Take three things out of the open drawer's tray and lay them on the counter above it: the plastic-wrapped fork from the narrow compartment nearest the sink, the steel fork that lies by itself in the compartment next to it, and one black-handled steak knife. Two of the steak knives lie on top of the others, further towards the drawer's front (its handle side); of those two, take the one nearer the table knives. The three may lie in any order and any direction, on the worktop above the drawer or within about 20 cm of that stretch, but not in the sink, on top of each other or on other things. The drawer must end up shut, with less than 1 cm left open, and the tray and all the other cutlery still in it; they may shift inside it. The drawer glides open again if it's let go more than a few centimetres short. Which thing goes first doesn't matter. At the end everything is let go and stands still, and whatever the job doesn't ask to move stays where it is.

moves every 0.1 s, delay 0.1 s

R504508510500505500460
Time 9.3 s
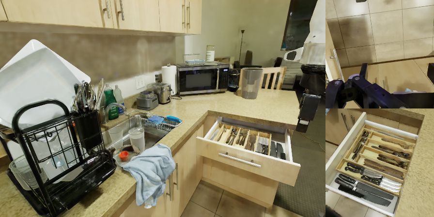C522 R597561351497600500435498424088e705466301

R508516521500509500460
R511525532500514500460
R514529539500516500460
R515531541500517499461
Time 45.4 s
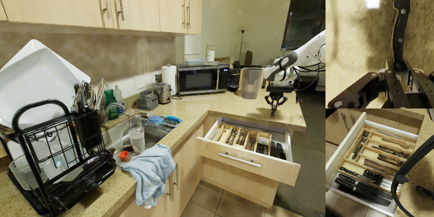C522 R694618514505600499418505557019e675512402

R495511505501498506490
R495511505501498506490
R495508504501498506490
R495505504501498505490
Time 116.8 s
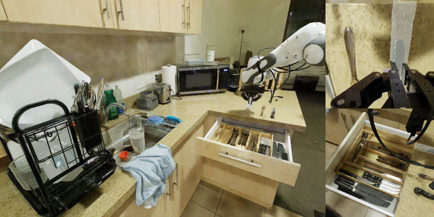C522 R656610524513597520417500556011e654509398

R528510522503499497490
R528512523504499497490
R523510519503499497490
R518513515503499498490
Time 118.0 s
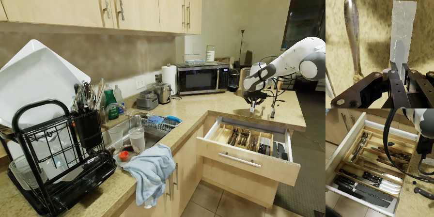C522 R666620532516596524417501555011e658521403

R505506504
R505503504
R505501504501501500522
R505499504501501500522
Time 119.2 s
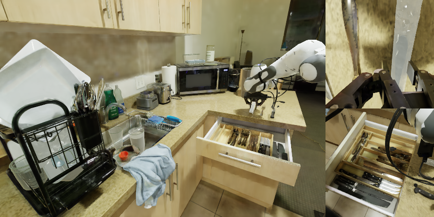C522 R668622533516596524417500555032e659523404

hold
hold
R501500498
hold
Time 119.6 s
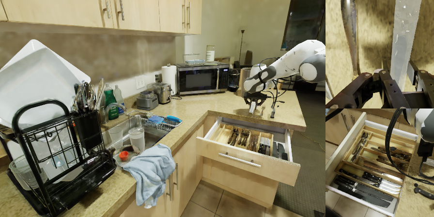C522 R668622533517595524417500555032e659523404

hold
hold
hold
hold
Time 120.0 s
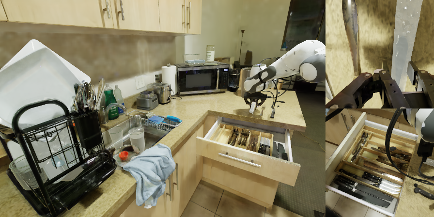C522 R668622533517596524417501556032e659523404

R498484497
R497469495
R490457484501500500500
R483450471
R477465456501500499500
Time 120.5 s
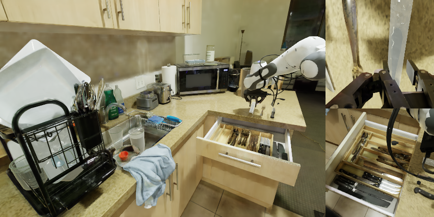C522 R667616534517595525417500555032e658519403

R474481447502500498500
R475496442503500497500
R483502450503501497500
R486503450503501497500
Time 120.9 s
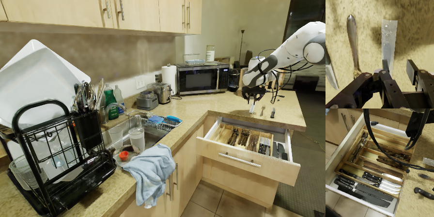C522 R658610524518595527416501555032e652505396

R487501451504501498500
R485500449505500498500
R488498457505500499500
R486497455505500499468
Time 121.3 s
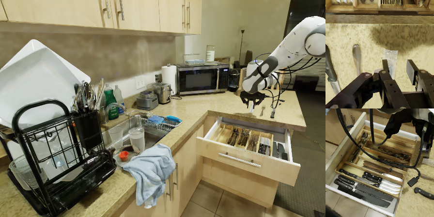C522 R652612513521593529417502555032e646498390

R485497454505501499468
R483497451505501498471
R487496459504500499481
R485496458505500499491
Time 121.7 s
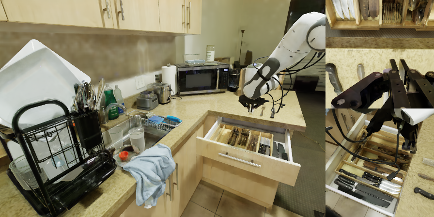C522 R645614502523592531417502555005e640493384

R485496458505500499500
R483496454506500499500
R486495461505500500500
R485496460505500500500
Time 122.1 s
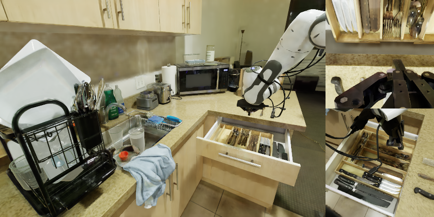C522 R639616492525591534417503555000e633490377

R485495460505500500500
R483495457505500499500
R486495463504500500500
R485495462505500500500
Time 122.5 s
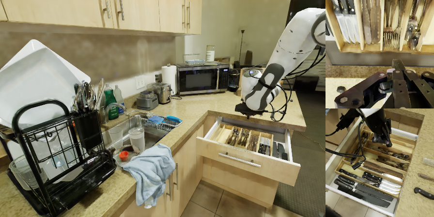C522 R632617482528589536417503555000e627488369

R484495462505500501500
R483496459505500500500
R486495465505500501500
R485495465505500501500
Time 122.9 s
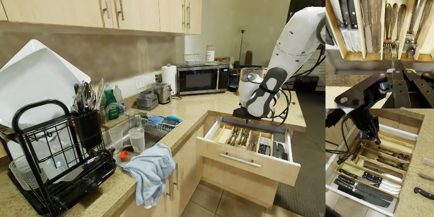C522 R626618471529587539417503556000e621487361

R484496464505500501500
R482497461506500500500
R486497469505500500500
R485497469505499500500
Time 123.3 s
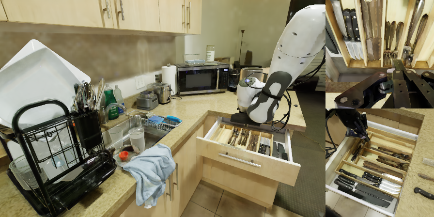C522 R619619460531586541417503556000e616487351

R486498469506499500500
R484498466506500500500
R488498473506500500500
R486498471506500500500
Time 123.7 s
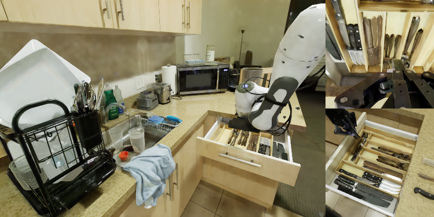C522 R612620450532584543417503555000e612487341

R485499470506500500500
R483499466506501499500
R487498473505501500500
R487497471504501499500
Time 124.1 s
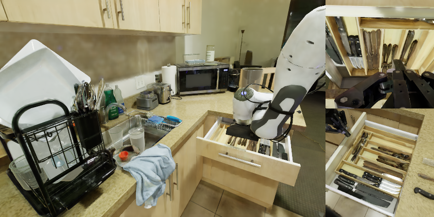C522 R606621440532582547416502554000e609489331

R486497470504502499500
R484497466505502500500
R487497473504502500500
R487502472505502500500
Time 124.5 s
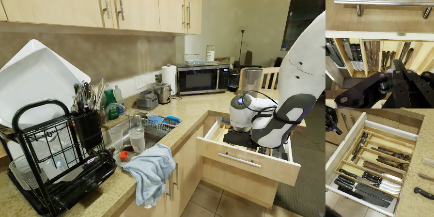C522 R599623430534580550416502554000e607491322

R487506472505502499500
R485510469505502499500
R488508476504502500500
R490519483503502501500
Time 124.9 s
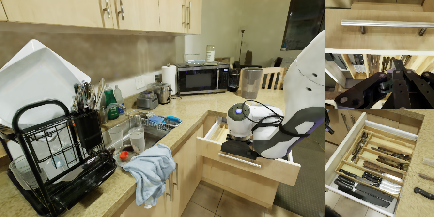C522 R594625421535578552416502554000e606495313

R492529489502502501500
R494538493502503501500
R495531498501502502500
R497532503501502502500
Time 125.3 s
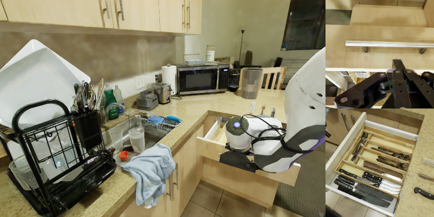C522 R592634414537576553416503554000e603501309

R498530507501501503500
R497529508501501504500
R497527509501501504500
R496523509501501504500
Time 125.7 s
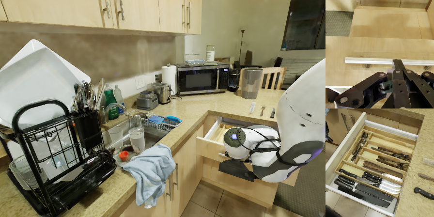C522 R592643414539575553417504555000e600508310

R495514508501501505500
R496510509501500505500
R498507509500500505500
R499507510500500505500
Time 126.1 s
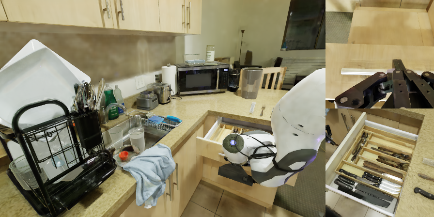C522 R592648415539575554417504555000e598513311

R500507510500501505500
R500507510500501505500
R500507510500500504500
R499506509500500504500
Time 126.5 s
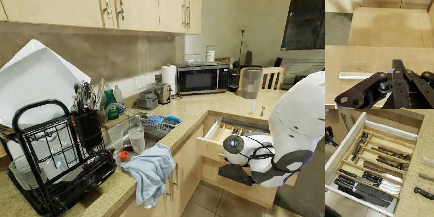C522 R594651417539575553417504555000e597515313

R497503508501500504500
R496501506501500505500
R496499505501500505500
R496499505500500505500
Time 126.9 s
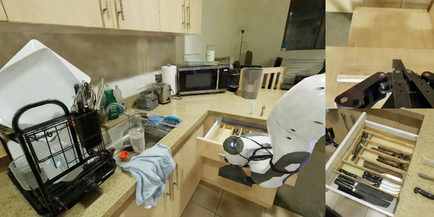C522 R594652418539575553417504555000e596516314

R497498504500500505500
R499498504500500503500
R501498502
R502498501
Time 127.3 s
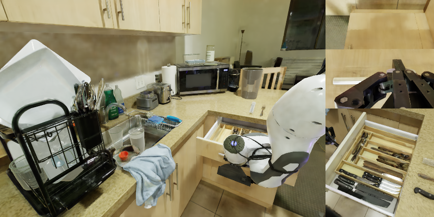C522 R593652418536576553417500556000e596517314

R501498500
R501498500
hold
hold
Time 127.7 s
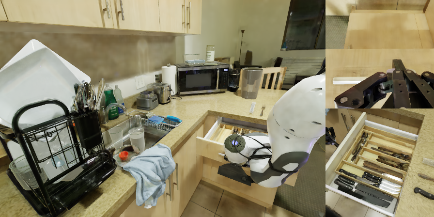C522 R593652419536577553417500556000e596517314

hold
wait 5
R504499505
R509499512
R514499520
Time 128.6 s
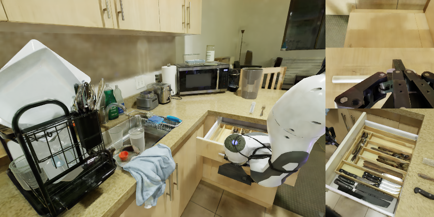C522 R593652419536576554417500555000e596517315

R517501525
R523502534
R529501543
R529501542
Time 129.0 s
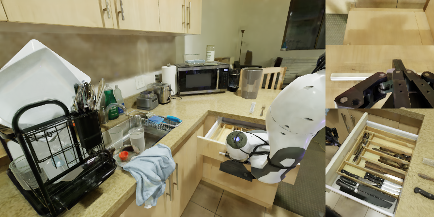C522 R597651424535577553417500555000e596517318

R532501546
R534501549
R530501543
R531501545
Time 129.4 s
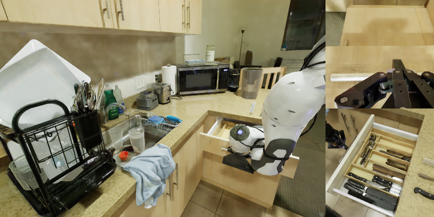C522 R603652434534578553417499555000e595517327

R533501547
R530501543
R532501546
R534501549501500497500
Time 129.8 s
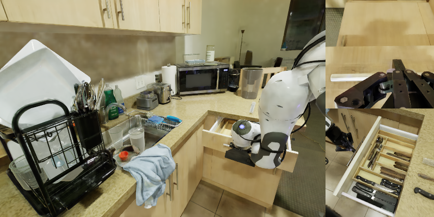C522 R610652443534578552417499556000e596519336

R531501544501500497500
R533501547501499497500
R534501549
R530501543
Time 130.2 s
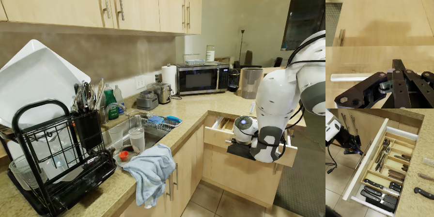C522 R616652453535578552417499556000e597520345

R527501538
R523501534
R520501529
R518501527
